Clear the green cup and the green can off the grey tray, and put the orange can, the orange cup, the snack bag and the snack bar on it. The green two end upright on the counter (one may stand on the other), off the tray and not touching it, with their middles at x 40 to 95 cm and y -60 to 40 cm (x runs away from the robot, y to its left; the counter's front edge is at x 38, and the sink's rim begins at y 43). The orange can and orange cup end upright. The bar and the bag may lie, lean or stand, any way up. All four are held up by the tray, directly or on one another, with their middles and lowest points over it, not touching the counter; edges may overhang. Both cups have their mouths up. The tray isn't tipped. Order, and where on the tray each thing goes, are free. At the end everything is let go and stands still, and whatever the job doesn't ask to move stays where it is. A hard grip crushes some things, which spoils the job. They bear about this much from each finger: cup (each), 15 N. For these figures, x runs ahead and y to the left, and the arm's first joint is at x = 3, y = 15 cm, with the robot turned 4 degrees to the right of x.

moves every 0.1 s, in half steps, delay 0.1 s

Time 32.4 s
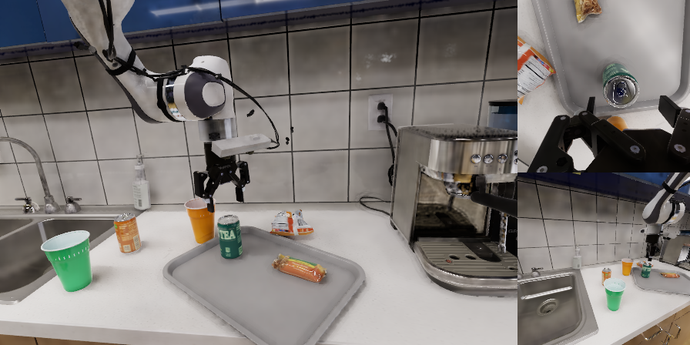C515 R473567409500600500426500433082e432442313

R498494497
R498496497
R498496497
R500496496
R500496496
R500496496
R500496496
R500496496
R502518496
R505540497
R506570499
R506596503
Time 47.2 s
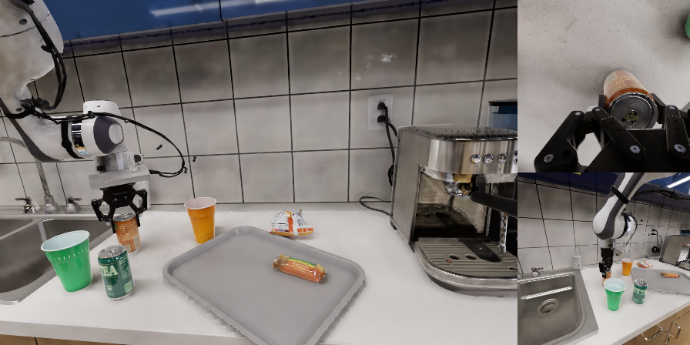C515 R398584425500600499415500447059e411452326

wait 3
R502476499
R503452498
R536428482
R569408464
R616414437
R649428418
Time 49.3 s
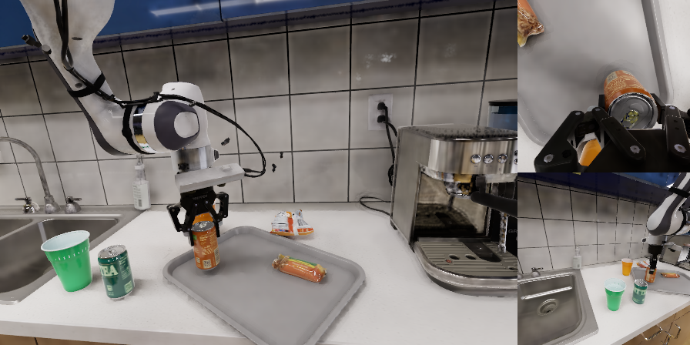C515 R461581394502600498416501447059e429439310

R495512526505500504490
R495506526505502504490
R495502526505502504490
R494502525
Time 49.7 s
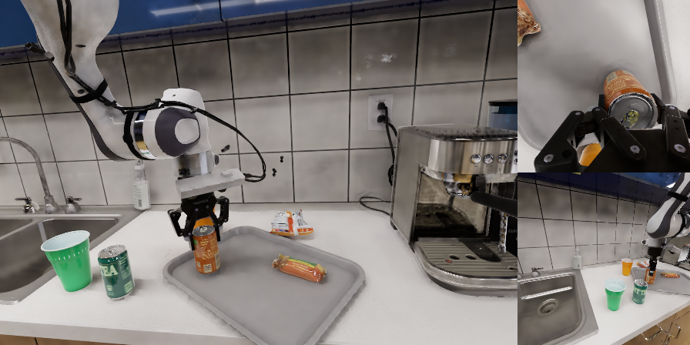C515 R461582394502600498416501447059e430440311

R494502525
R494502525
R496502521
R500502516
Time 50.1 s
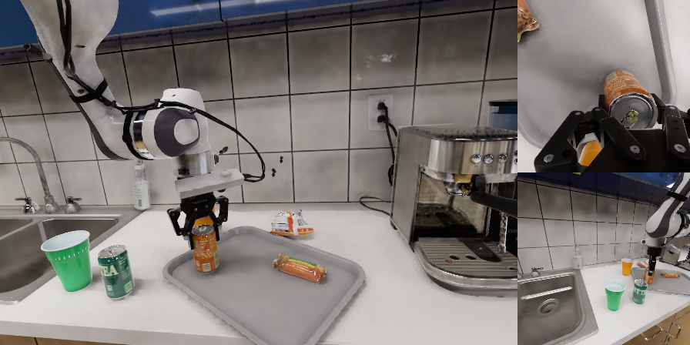C515 R460582396501600500415501447059e430441312

R504502511
R506502506
hold
hold
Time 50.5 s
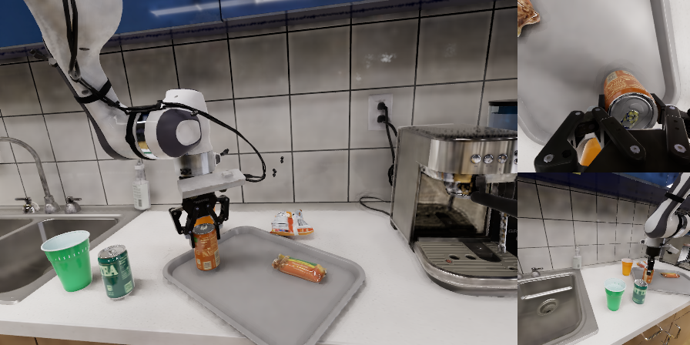C515 R461583397500600500415501447059e430441313

R496498498
R496498498
R496498498
R498498497
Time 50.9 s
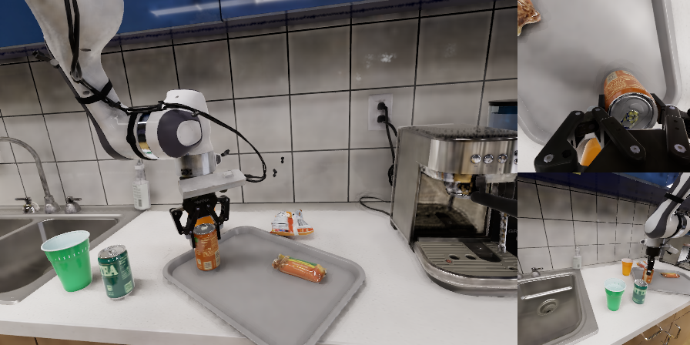C515 R460583398500600500415500447059e431442313

R500498496
R500498496
R500498496
R500498496
R500498496
R500498496
R500498496
R500498496
R500498496
R500498496498500501519
R500498496498500501519
R500496496498500501519
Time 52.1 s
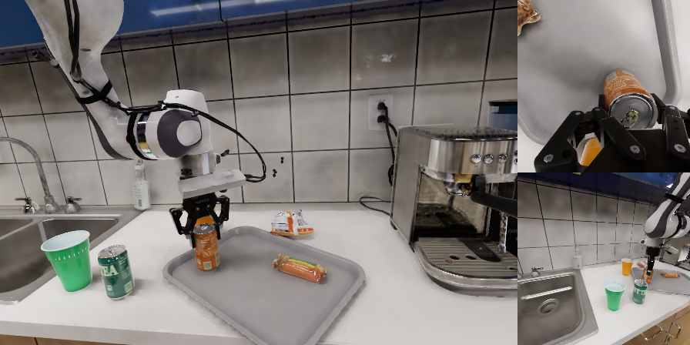C515 R460583398500600500415500447062e431441313

R500496496498500501513
R500478496498500501505
R500458496
R500428504
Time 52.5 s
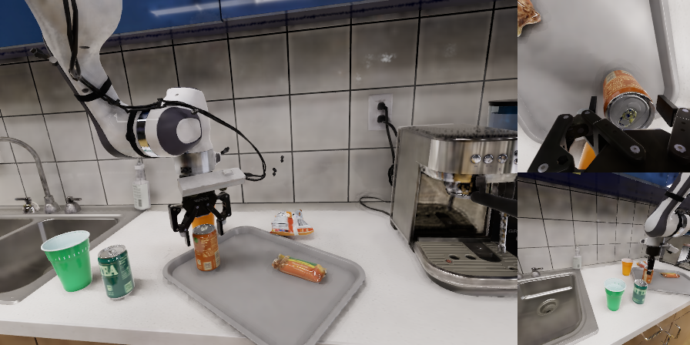C515 R460581397500600500415500447078e430441311

R502402511498504501500
R503404552495514507500
R505414592492524514500
R509446638489538520500
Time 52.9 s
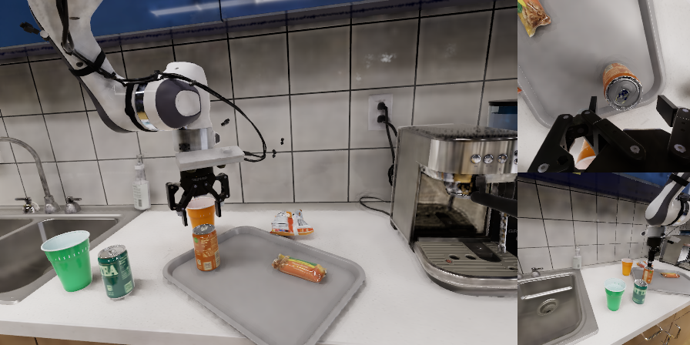C515 R460568400497600499414497449078e429438308

R512476671487546526500
R517510680487544526500
R520536681486540524500
R518548654490532518500
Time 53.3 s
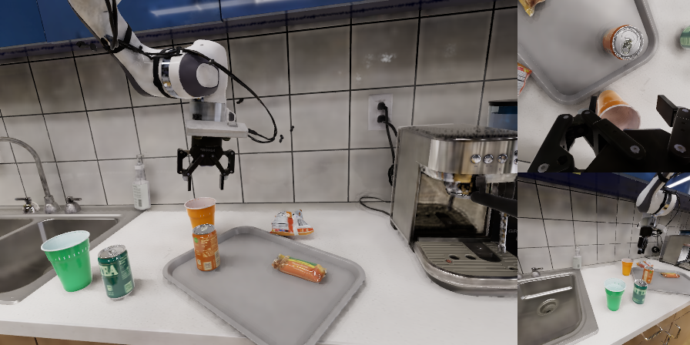C515 R460557419484599496407484467078e432445316

R517548632491524512500
R511542591495516507500
R509532559496512505500
R507528535497508502500
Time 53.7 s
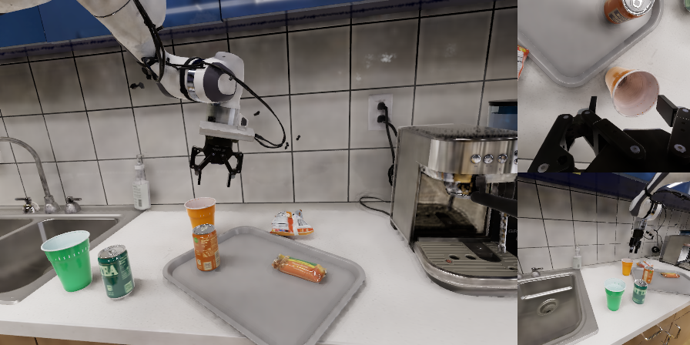C515 R461559434477597495406477476078e437459328

R506524522497508502500
R503522517497506499500
R503524512497506499500
R502524511
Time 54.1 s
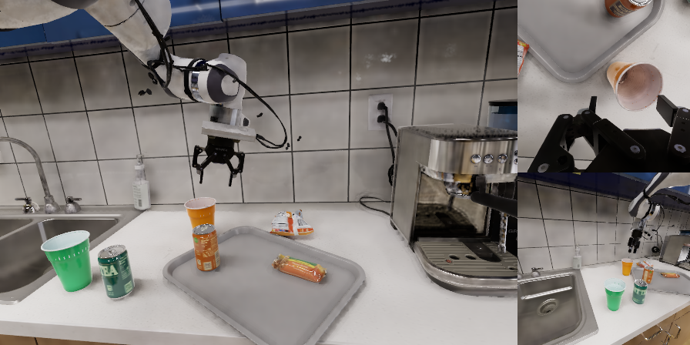C515 R462560437476597495405476478078e438463331

R503520505
R504512502
R504502500
R503496498
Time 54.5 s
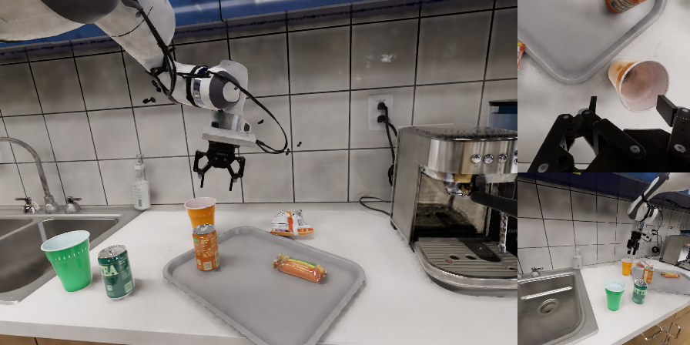C515 R462563438476597495405475480078e439465332

R502494496
R501496495
R501498495
R500498493
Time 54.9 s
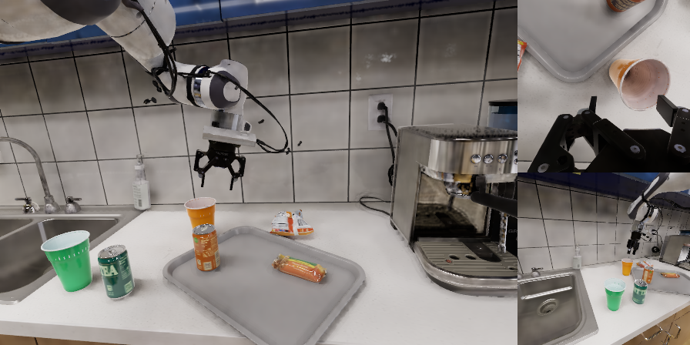C515 R462563438476597495405476480078e439465332

R500498496
R500498496
R500496496
R500496496
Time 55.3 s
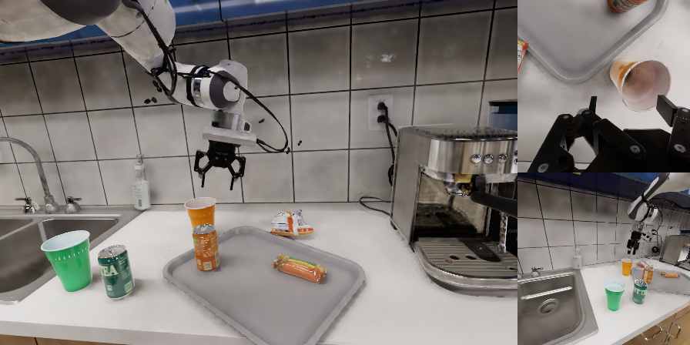C515 R462563438477597495405476479078e439465332

R498496497
R498498497
R498498497
R498500497
R498500497
R498502497
hold
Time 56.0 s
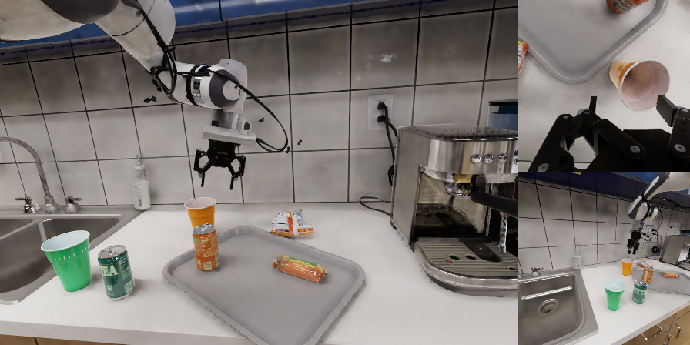C515 R462563438477597494405476479078e439465332

hold
hold
hold
hold
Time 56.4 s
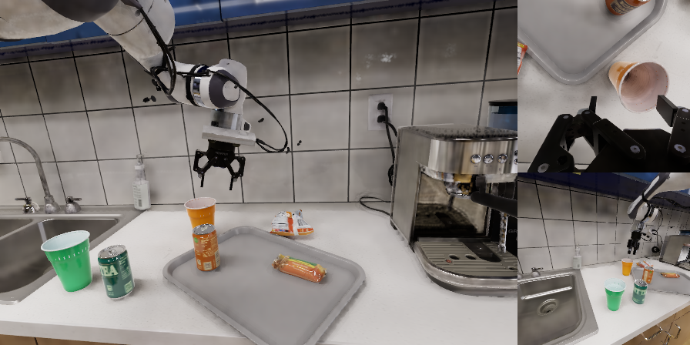C515 R462563437477597494405476480078e438464332

hold
R496516500500500500460
R492530498500500500460
R485556497500500500461
R481578499502502499469
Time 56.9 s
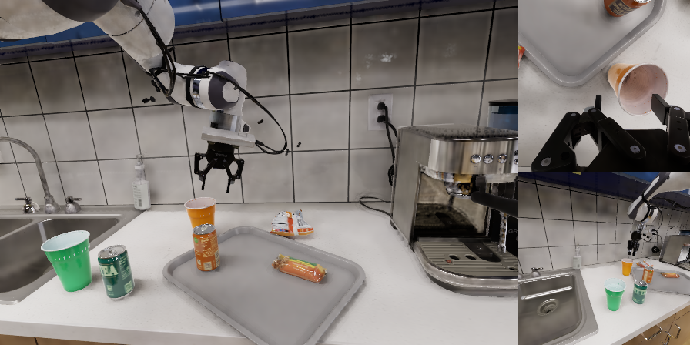C515 R461565436476597493405475480058e438465332

R481588504503502498479
R483592507503500498487
R487578510
R492564514
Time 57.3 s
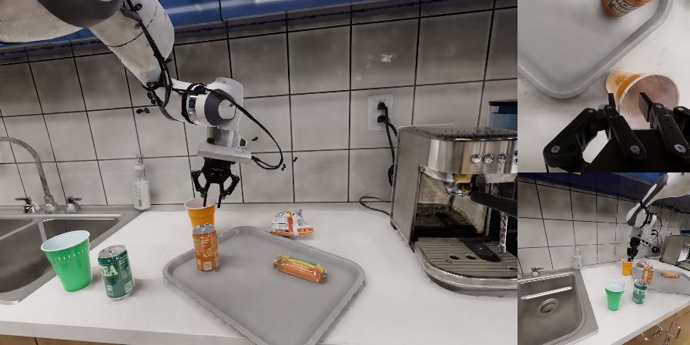C515 R458575434476597492405475480036e438466333

R498540517
R502524520
R504516519506500499500
R505512520506500499500
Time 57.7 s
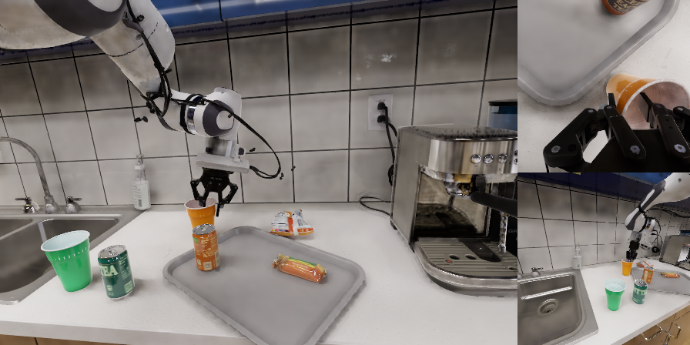C515 R456580434476597492405475480036e438467334

R504512519
R503512517
R504514514
R502512511
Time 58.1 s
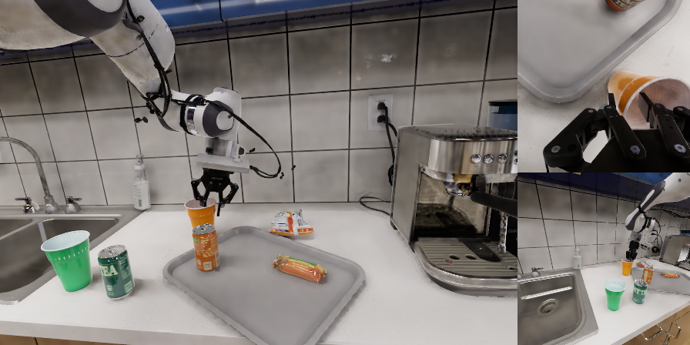C515 R457580435477597494405476480036e438468334

R501508509
R501502506
R501498506
R501496506
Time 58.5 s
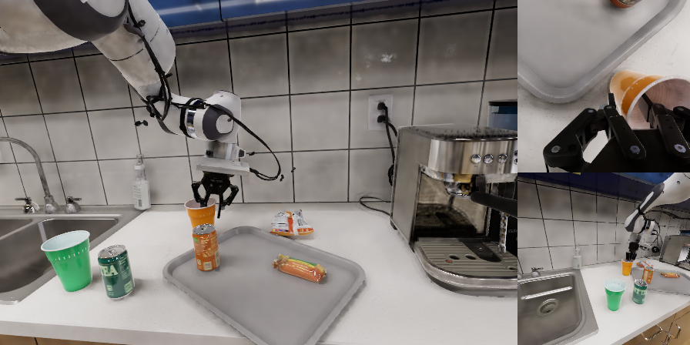C515 R457582436477597494405476480036e438468335

R502498503
hold
hold
hold
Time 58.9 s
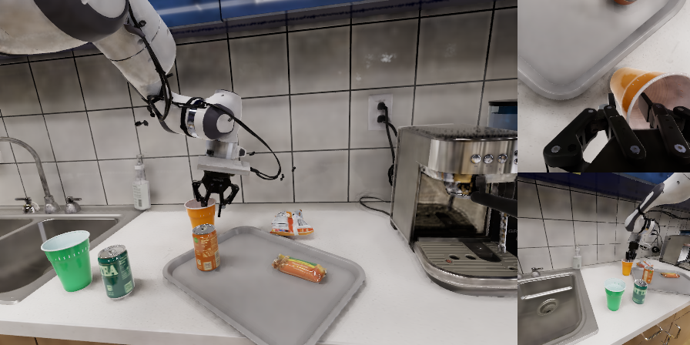C515 R457581436477597495405476479036e438469335

hold
hold
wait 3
R499498498498502501473
R499498498498502501473
